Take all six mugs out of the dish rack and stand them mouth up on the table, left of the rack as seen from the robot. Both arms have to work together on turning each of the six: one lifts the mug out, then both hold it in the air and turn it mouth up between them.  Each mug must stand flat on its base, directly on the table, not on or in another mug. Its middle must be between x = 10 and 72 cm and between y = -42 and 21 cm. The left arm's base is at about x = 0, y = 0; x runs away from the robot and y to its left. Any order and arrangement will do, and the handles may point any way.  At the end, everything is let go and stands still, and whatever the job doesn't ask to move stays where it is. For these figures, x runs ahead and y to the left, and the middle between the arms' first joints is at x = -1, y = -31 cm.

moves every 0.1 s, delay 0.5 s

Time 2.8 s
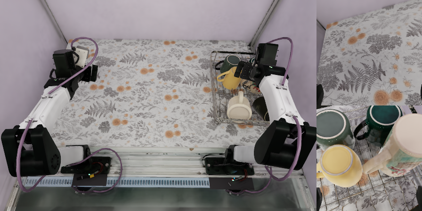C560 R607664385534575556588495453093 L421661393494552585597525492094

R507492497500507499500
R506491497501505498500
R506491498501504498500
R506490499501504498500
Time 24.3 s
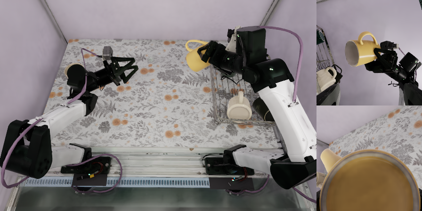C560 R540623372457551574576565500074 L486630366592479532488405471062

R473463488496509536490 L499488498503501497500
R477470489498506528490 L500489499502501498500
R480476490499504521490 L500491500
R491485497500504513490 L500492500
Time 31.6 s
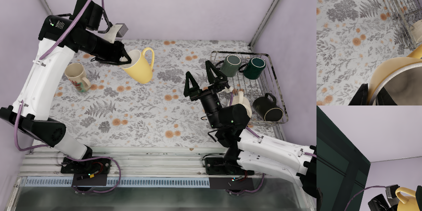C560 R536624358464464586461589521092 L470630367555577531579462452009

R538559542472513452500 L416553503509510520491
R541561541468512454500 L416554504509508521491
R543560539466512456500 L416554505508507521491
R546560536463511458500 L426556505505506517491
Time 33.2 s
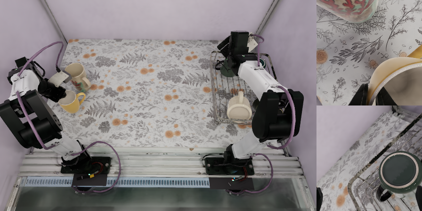C560 R591662418534560573570535438092 L395687369512593536586509449009

R509521480485501498500 L509513491498501496491
R509519480486502498500 L508513491498501496491
R509518481487502498500 L509513491498501496491
R509518481487502498500 L509513491498501496492
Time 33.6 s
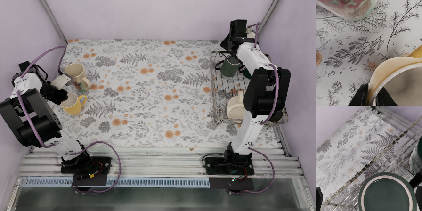C560 R598671426541569559570517431092 L395691369512593535586508449009

R509518481487501498500 L509513491498501496491
R509518481487501498500 L508513491498501496491
R509518481487501498500 L509513491498501496491
R509518481487501498500 L509513491498501496491
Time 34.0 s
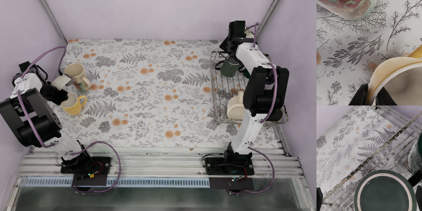C560 R598672426541570558570516431092 L395691369512593535586508449009

R509518481487501498500 L509513491498501496492
R508517482487502498500 L509513491498501496491
R505516484489501499500 L509513491498501496492
R501512487491501499500 L509513491498501496492
R500507490494500500500 L509513491498501496491
R500505491494500500500 L508513491498501496492
R500505491495500500500 L508513491498501496492
R500505491495500500500 L509513491498501496492
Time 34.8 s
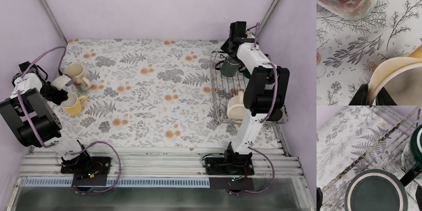C560 R600675424543573553570511429092 L395691369512593535586508449009

R500505492495500500500 L509513491498501496492
R500505492495500500500 L509513491498501496492
R500505492495500500500 L509513491498501496492
R500505492495500500500 L509513491498501496492
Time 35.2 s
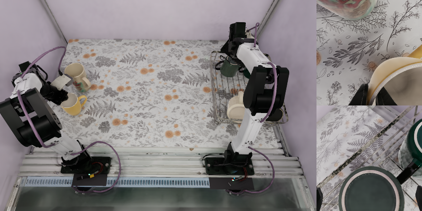C560 R600675423543573553570510429092 L395691369512593535586508449009

R500505492495500500500 L509513491498501496492
R500504493496500500500 L509513491498501496492
R500502495 L509513491498501496492
R500501497 L509513491498501496491
L509513491498501496492
L509513491498501496492
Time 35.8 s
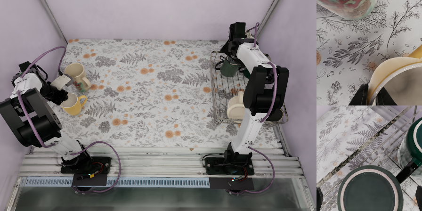C560 R600676422543574551570508429092 L395691369512593536586508449009

L509513491498501496492
R496498506502500500500 L509513491498501496538
R492497512505499500500 L509513491498501496538
R493505511503499500500 L510513490497501495532
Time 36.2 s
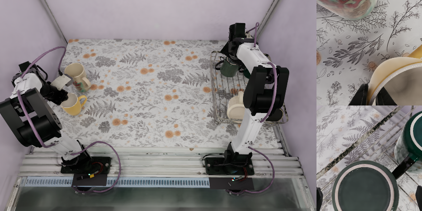C560 R600677421543575550570507429092 L395691369512593536586508449009

R495513509500499500500 L510509489496501495500
R495522507497499500500 L509499490496501495500
R495528506496499500500 L510492488495501494500
R495528505496499500500 L511477488495501494500
R495527505496499500500 L511461490496500494500
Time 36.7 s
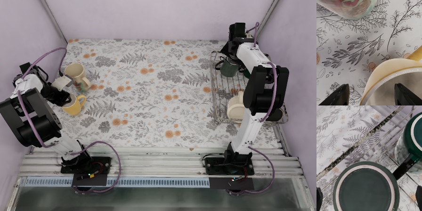C560 R600677422543575550570507429092 L396694368512593535586508449045

R495526503495499500500 L511448498502497494500
R495525501495499500500 L513442503506494493500
R496517501497499500500 L524448504512488489516
R496509501 L532454505516484485516
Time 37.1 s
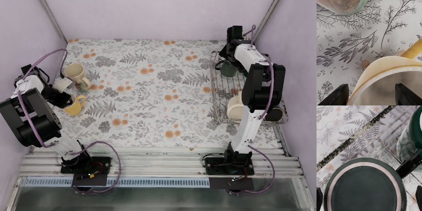C560 R600684423543577546570504429092 L397694366514594532586504449045

R496506501 L542462503518481482511
R496506501 L548469501519480479500
R496507500499499500460 L552474501518482477500
R496507500498499500460 L551474502517483475500
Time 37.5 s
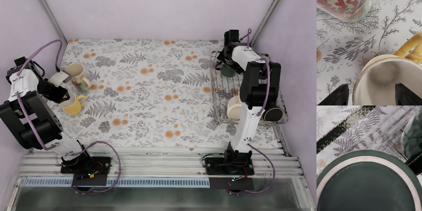C560 R600691423543580543570501429092 L397681368515592537588505452050

R496503496497500500460 L549473504516486472500
R496500493497500500460 L547473504515489470500
R496489487496500500460 L545473504514491468500
R496477481496500499490 L545473504514492468500
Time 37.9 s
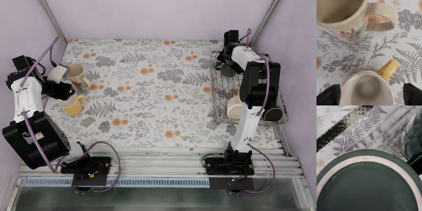C560 R600691423543580543570501429086 L408671367517581556595501469061

R496462476496500499490 L546472503514494467500
R496447472 L546471502513496467500
R495431474502500500490 L545470502511499467500
R494418480507500500490 L544470502509502466500
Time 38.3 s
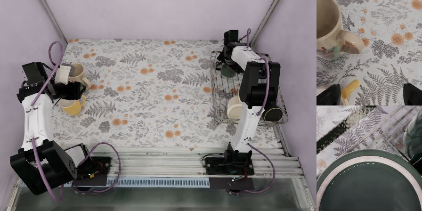C560 R600691423543580543570501429087 L421665367526567570597483480061

R484412484513499505490 L543469502507504466500
R475414483516499509490 L541469501506506466500
R458423476518497517490 L541467500506507467500
R443430471519496524490 L541466498506508467500
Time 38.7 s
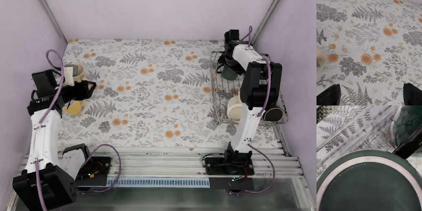C560 R600688415543584533570493429087 L434659367538549578590460481061

R431433467521494529490 L542467496505511468500
R426438462521494532490 L541467495503513469500
R425444459519493533490 L539466495502515470500
R426447460518494534490 L538465494501517471500
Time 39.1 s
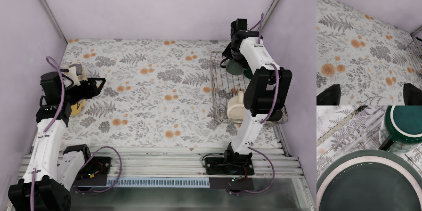C560 R597668411539583540570501429087 L446654367553531579574437475061

R427448461518494535490 L537468494499518472500
R428447462519494535490 L537469493499519472500
R428445462520494535490 L537469490498520473500
R429441464521494536490 L537469488498521474500
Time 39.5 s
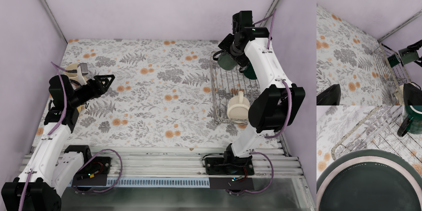C560 R579651401517581556571529435087 L458647366568512572550420466061

R429437467523494537490 L536470488496522477500
R430434469524495538490 L535472487494523479500
R431432469524495538490 L533470486494524481500
R433429469525495539490 L533467487494525481500
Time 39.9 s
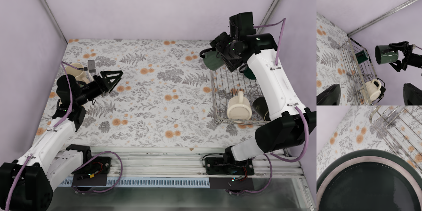C560 R560639388493575565563554444087 L470643366580497559522409465061

R438429469524496538490 L532463490495525482500
R442430469523496537490 L533460491496525482500
R450440471518495532490 L530467494497520485500
R458450474515494527490 L527475497497516488500
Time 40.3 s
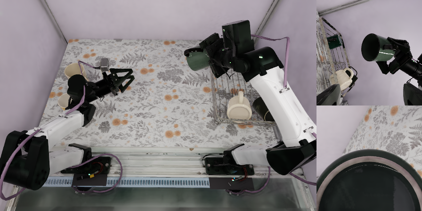C560 R540627376469560574550576458087 L481641365589487543498403475061

R475460485511497521490 L517480497499510492500
R488465492509499517490 L508481497501506494500
R497466497508501515490 L502482497503503496500
R498468498508501514490 L501483498503502496500
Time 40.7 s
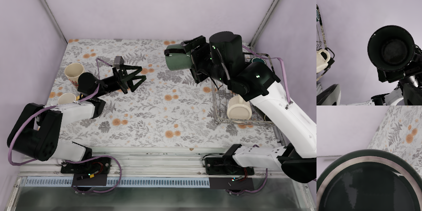C560 R520616364450541577534590474087 L492637364594477523479403488061

R498469497508500514490 L502486499503501497500
R497469496507499514490 L502487500503500497500
R496470496507499514490 L502488501502500498500
R496470495507499513490 L502489501
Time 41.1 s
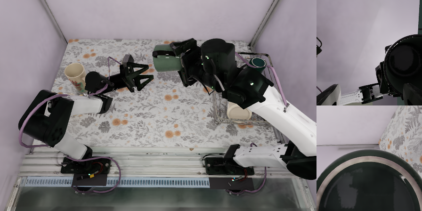C560 R514614361446535577529593477087 L495636364595473516474404493061

R496471495507499513490 L502489501
R496470495507498513490 L502489501
R496471495507498513490 L502489502
R496471495507498513490 L502489501
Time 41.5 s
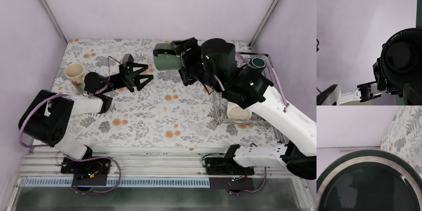C560 R515614361447535577528593478087 L495635363595472515473404492061

R496471495507498513490 L502489501
R496470495507498513490 L502489501
R496470495507498513490 L502489501
R496472495507498513490 L502489501
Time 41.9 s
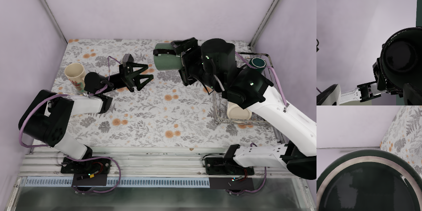C560 R515613361447535578528593478087 L495635363595472515473404492061

R496474496506498512490 L502490501
R495476496506498511490 L501493501
R495476496506498511490 L500496501
R495476496506498510490 L500498501
R495477496506498510490
R496477496505498510490
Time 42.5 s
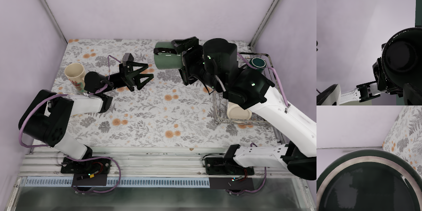C560 R515612361447532578526594479087 L496633363595471514472404491061

R496477497505498510490 L499499502
R496477497505498510490 L499499502
R496477497506498510490
R496477497505498510490 L515490507496499495500
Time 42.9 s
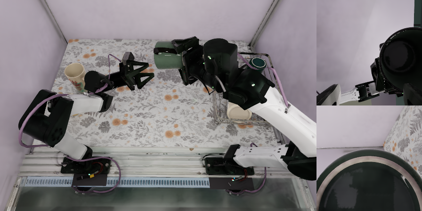C560 R515612361446532578526594479087 L496633363595471514472404491061

R496477497505498510490 L531481512492500491500
R496477497506498510490 L544478513493500493500
R496477497505498510490 L547485515493499497500
R496477497506498510490 L536492513495497500500
R496477497506498510490 L527495511498497501500
R496477497505498510490 L515502510499497501500
R496477497505498510490 L507505508500497501500
R495474497506498511490 L504510507500497503460
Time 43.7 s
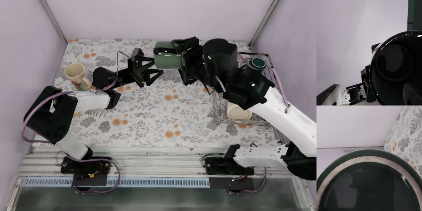C560 R515612361446532578525594479087 L508625363593464510465407495061

R495471497507498513490 L504513506500498504460
R495466496509498520490 L504519506500499511460
R495461495511497526490 L503523505500499517478
R496458492513496537490 L496520502502500527483
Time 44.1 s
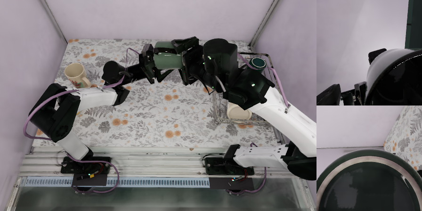C560 R515612361446532578525594479087 L514622364593464511464407497061

R497448489517495547490 L490516498504501535492
R497450488518495552490 L485511496507501540492
R499453487518495553490 L482509494507501542492
R499456486517494554490 L480504492508502544492
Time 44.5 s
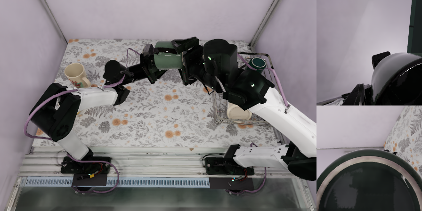C560 R516614361447531579524595478087 L515624365594469512469405497009

R500457485517494555490 L476499489509501545492
R501458483517494557490 L475493487510501547492
R503460482517494557490 L473489485510501548492
R504467484514494554490 L476487488510501547492
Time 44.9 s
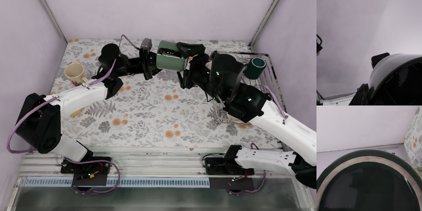C560 R516613360442508581496599487087 L513622365599495510496401489009

R505476485512494549490 L478488489510501544492
R502486487509494538490 L485490492509501533492
R498497489506494527490 L490492494508501522492
R497502492502495515514 L495494497507502510492
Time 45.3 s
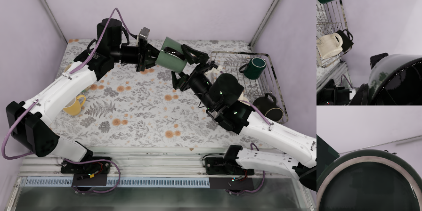C560 R515610358444476580460592500087 L509617364595528512530407479009

R497504494501496508507 L500491500507503502492
R502507490500497504507 L502492500507504498492
R505510487501498502500 L503491500506505497492
R509521479500499498500 L499495503508506498492
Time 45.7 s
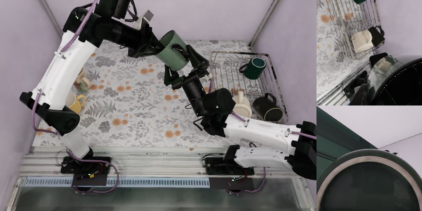C560 R515607357457451576431572506087 L506610363580558516560425473009

R512528473500499494500 L496499505509508499492
R518535480499503484500 L485511513511510503492
R522538492499507475500 L475523519511512506492
R528539510498512468500 L462536527512513509492
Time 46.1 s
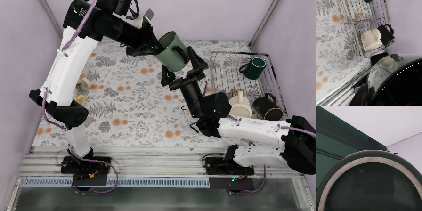C560 R515609357460449576426567506092 L505610363577562518564429470009

R530544522497515461500 L456541529513514511492
R531548531496517458500 L454542528513516511492
R527551531494515456500 L454540527514516510492
R525553531491513456500 L454540529514516511492
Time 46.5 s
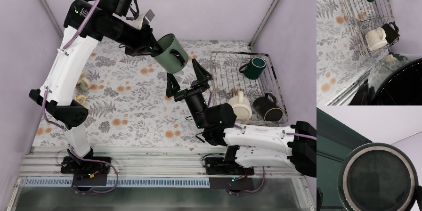C560 R521615350458452577431572507092 L502615366573566518567435464009

R526552531489511456500 L454545532513515512492
R530548531488511458500 L454545536514515513492
R532541530488511460500 L455551540513514513492
R534534530487510462500 L454557542511513514492
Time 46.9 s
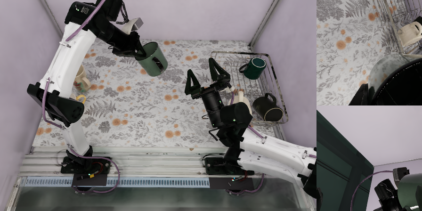C560 R538619358468462587454587521092 L486631378563576517574449455009

R535528530488510463500 L453559543511513515492
R538528532485510464500 L452557543511513515492
R539533534482510464500 L451556542511512515492
R541534534479510465500 L451556541511512514492
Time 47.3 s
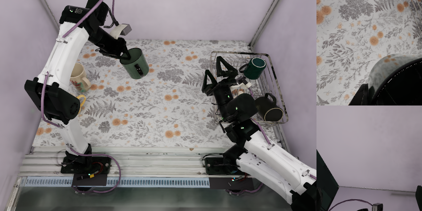C560 R553631369479483596493598516092 L470644387552583519576465444009

R544531533478510466500 L451557540510511514492
R546531533476509467500 L457554535508509512492
R549529532475509469500 L463552531507508510492
R551532533472508471500 L475546520505506506492
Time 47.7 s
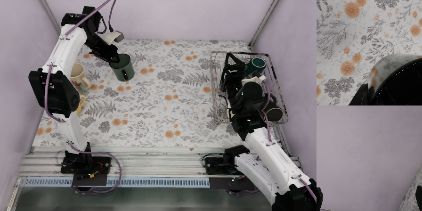C560 R570638378495500600526597501092 L455662399540589522575482436009

R553536532469508473500 L485542512503504502492
R555537531467508475500 L493533505501503500492
R557538529465508476500 L498527502
R558539528462507479500 L499524501
